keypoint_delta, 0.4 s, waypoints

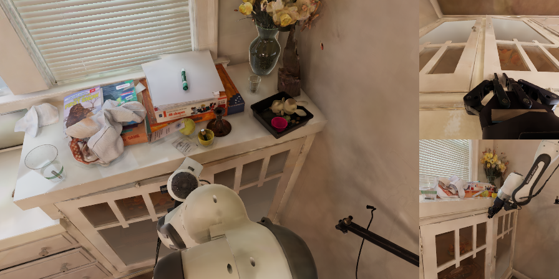R -127 883 522, -16 85 50, -95 -1 -30, 21. Camera 754, -1 76 65, 100 1 0

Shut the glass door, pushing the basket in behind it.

R494503517505497506496498504
